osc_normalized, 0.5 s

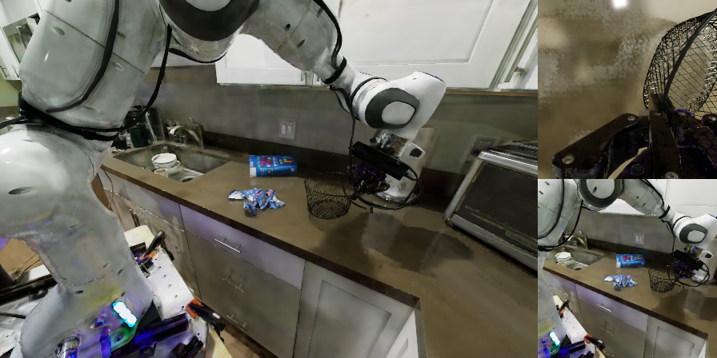R 619 -240 129, -5 26 -96, -4 96 27, 4. Camera 49 -421 448, 63 63 -45, 71 -70 1

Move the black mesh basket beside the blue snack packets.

[0.004, -0.010, -0.134, 0.006, -0.002, 0.000, 1.00]
